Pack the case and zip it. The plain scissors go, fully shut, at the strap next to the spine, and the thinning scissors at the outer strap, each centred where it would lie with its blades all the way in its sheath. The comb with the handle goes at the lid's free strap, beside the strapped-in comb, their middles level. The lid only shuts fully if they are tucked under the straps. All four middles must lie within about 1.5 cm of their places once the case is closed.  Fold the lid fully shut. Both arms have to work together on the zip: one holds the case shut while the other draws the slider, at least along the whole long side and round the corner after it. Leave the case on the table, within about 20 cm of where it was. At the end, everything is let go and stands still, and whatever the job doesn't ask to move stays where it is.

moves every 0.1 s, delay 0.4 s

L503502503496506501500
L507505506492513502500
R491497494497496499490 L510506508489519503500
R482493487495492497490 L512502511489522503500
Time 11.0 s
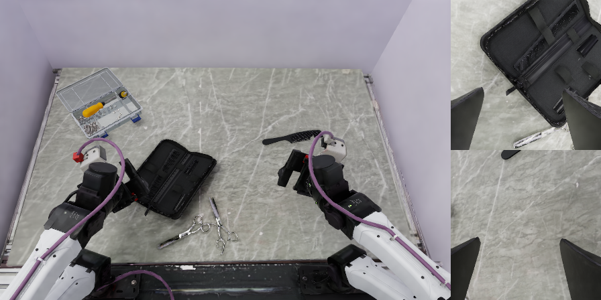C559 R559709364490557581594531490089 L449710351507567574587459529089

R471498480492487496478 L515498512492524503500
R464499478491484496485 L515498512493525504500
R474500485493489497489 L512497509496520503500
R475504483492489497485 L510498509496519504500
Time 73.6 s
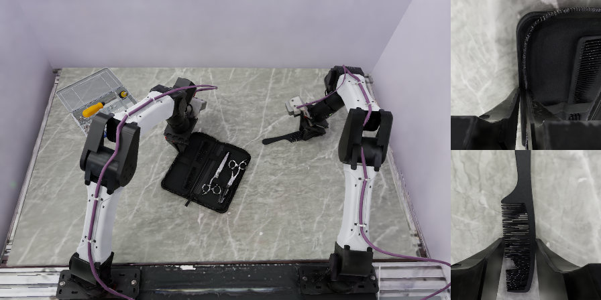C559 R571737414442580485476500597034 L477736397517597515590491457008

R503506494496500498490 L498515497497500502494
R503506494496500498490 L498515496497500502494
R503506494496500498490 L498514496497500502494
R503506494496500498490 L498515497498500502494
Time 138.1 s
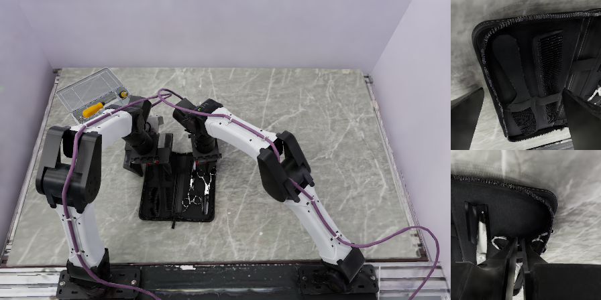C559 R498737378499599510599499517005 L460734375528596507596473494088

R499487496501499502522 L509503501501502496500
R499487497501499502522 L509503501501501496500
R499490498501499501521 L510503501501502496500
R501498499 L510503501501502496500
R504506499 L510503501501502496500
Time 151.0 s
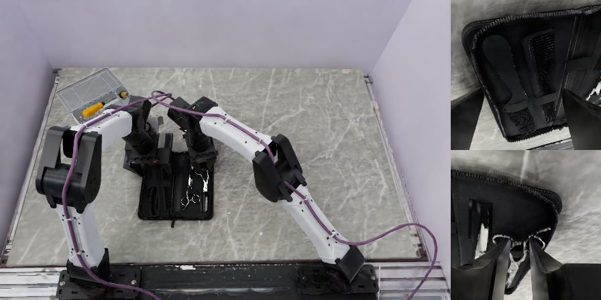C559 R496737379500600509596497527021 L460734375528596507596473494088

R498500504 L510503501501502496500
R499500503 L510503501501502496500
R499500502 L510503501501502496500
R499500502 L510503501501502496500
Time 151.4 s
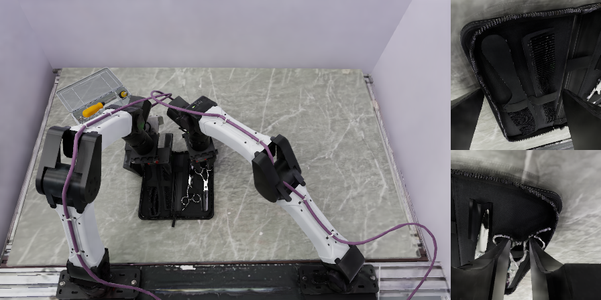C559 R496737381500600510596497529021 L459734375528596507596473494088

R498500502 L510503501501502496500
R498499502 L510503501501502496500
R499500502 L510503501501502496500
L511503502501502495500
L511503502501502495500
L511503501501502495500
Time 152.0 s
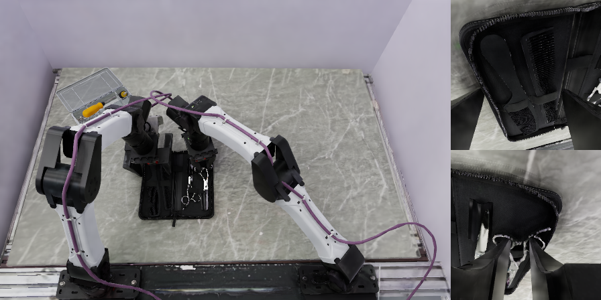C559 R496737381500600510595497530021 L459734375527596507596473494088

L511503501501502495500
R500499499500502501490 L511503502501502495500
R500499496500504501490 L511503501501502495500
R501499494500505501490 L511503502501502495500
R501498491501507501490 L511503501501502495500
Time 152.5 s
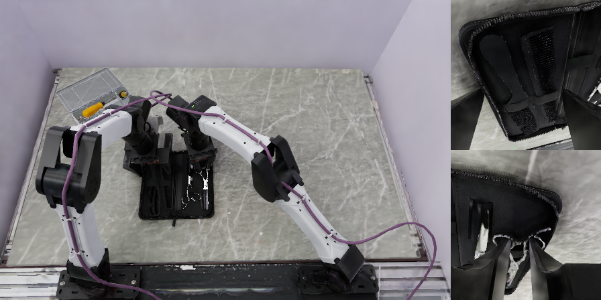C559 R496737381500600510595497530021 L459734375527596507596473494088

R502497489501508500490 L511503501501502495500
R502498487500509500490 L511503502501502495500
R503498485500509499490 L511503502501502495500
R503498483499510498490 L511503502501502495500
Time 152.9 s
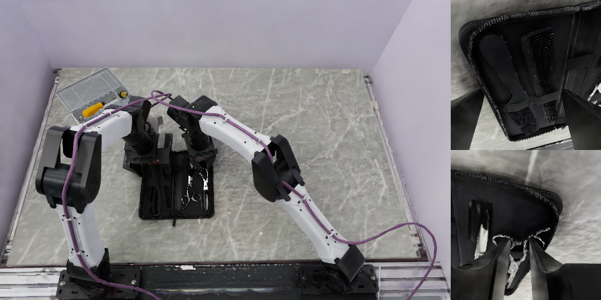C559 R496738381499600509596498530021 L459734375527596507596473494088

R503499484499508498490 L511503501501502495500
R504499485499506497490 L511503501501502495500
R505499486499505497490 L511503502501502495500
R507499487499505497490 L511503502501502495500
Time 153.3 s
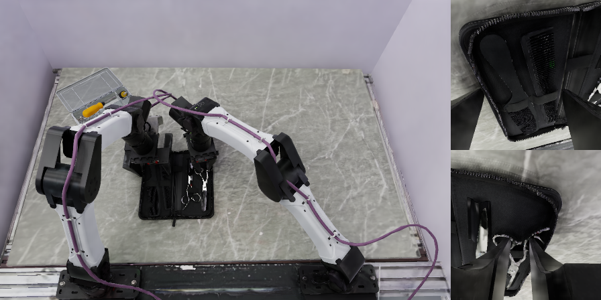C559 R496737380497599511597500524021 L459734375527596507596473494088

R506499487498505496490 L511503502501502495500
R506499487498504496490 L511503502501502495500
R506499487498504496490 L511503501501502495500
R506499487498504496490 L511503501501502495500
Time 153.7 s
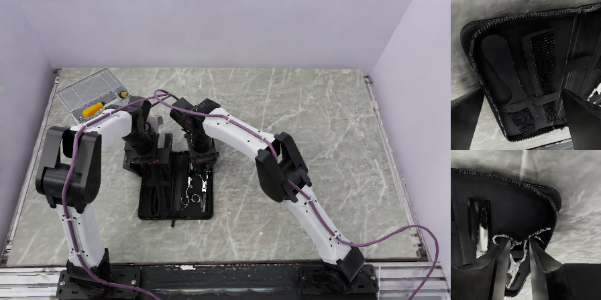C559 R496737379496599511597501523021 L459734375527596507596473494088

R506499488498504496490 L511503502501502495500
R506499488498504496490 L511503502501502495500
R506499491499503496490 L511503501501502495500
R506499492499502497490 L511503502501502495500
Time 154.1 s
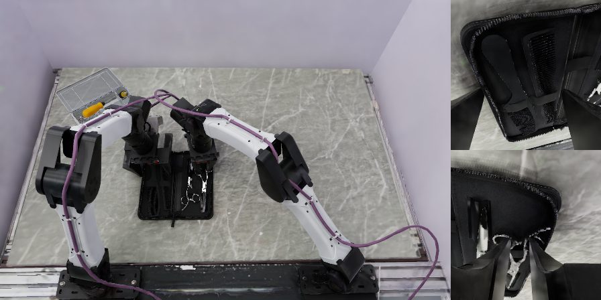C559 R496737379496599511597501522021 L459734375527596507596473494088

R506499494499501497490 L511503501501502495500
R506499496 L511503501501502495500
R505498499 L511503501501502495500
R505498500 L511503501501502495500
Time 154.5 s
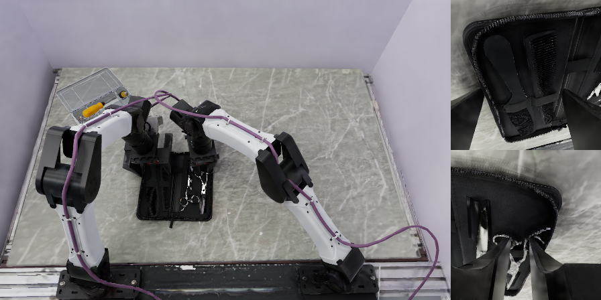C559 R496737377498599511598500519021 L459734375527596507596473494088

R504498500 L511503501501502495500
R504498501 L511503502501502495500
R504498501 L511503501501502495500
R504499500 L511503501501502495500
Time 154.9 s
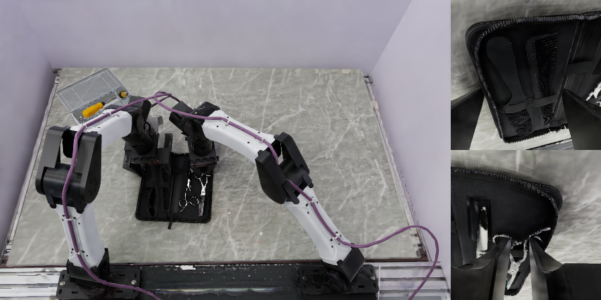C559 R496738376498599510598500517021 L459734375527596507596473494088

R504498500 L511503501501502495500
R503499501 L511503501501502495500
R503499501 L511503502501502495500
R503499504 L511503502501502495500
R503499505 L511503501501502495500
R502499505 L511503501501502495500
R502499505 L511503502501502495500
R502499504 L511503501501502495500
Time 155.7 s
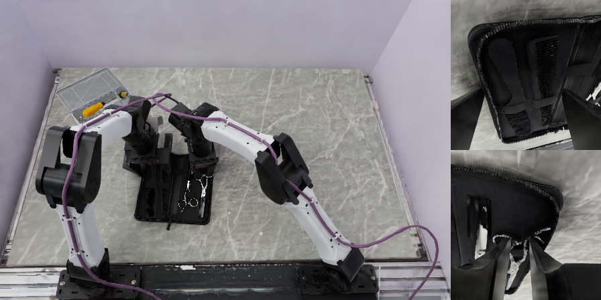C559 R496737375499600509598499519021 L459734375527596507596473494088

R501499504 L511503501501502495500
R500499502 L511503502501502495500
R500499502 L511503502501502495500
R499498503 L511503501501502495500
R499497505 L511503501501502495500
R500497507 L511503501501502495500
R500497508 L511503502501502495500
R500500509 L511503501501502495500
R500502510 L511503502501502495500
R500504509 L511503502501502495500
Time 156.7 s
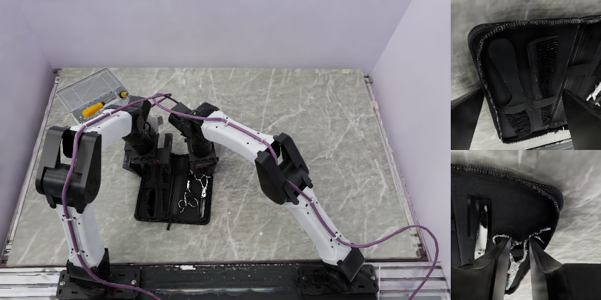C559 R496737375499600509598499520021 L459734375527596507596473494088

R501507509 L511503501501502495500
R501510507 L511503501501502495500
R502513505 L511503502501502495500
R503514505 L511503502501502495500
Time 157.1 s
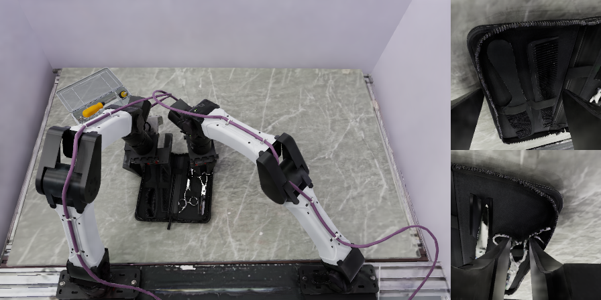C559 R496734376498599510598500521021 L459734375527596507596473494088

R503515505498502499490 L511503502501502495500
R503515505498502499490 L511503501501502495500
R502514504 L511503501501502495500
R501512503 L511503501501502495500
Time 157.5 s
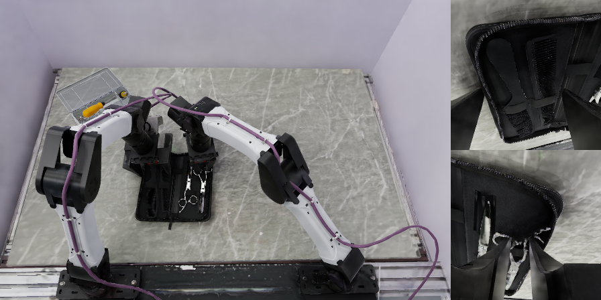C559 R495733377497599511598501521021 L459734375527596507596473494088

R500507501 L511503501501502495500
R498501501 L511503501501502495500
R498498501 L511503501501502495500
R498497501 L511503502501502495500
